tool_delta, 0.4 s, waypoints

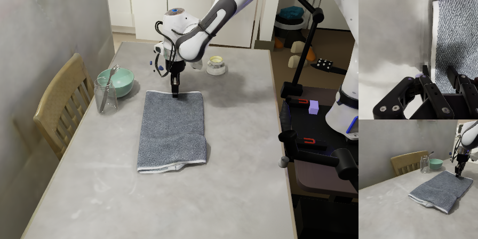R -14 842 1153, 0 100 0, -1 0 -100, 37. Camera 862, 0 65 76, 100 0 0

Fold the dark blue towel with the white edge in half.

R501498500500501500463
